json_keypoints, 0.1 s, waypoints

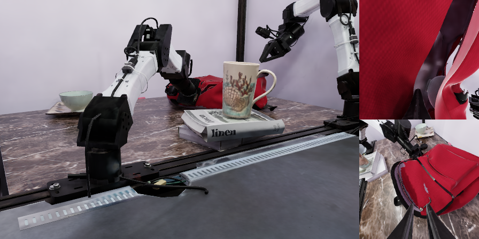R 384 -386 181, 17 78 -60, 93 -32 -15, 25. L 468 -123 29, 41 -72 -56, 23 -51 83, 0. Camera -552 563 269, 83 -49 -25, -51 -86 -1
{"right": {"points": [363.6, -479.4, 253.9, 362.8, -378.7, 184.8, 405.2, -393.3, 177.9]}, "left": {"points": [419.2, -36.0, 96.2, 470.6, -127.7, 37.4, 465.9, -117.5, 20.8]}}

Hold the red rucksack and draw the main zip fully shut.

{"right": {"points": [365.1, -475.0, 262.7, 367.8, -390.9, 173.5, 410.5, -416.1, 165.3]}, "left": {"points": [423.5, -27.0, 89.2, 475.3, -114.6, 24.8, 469.9, -103.8, 8.8]}}
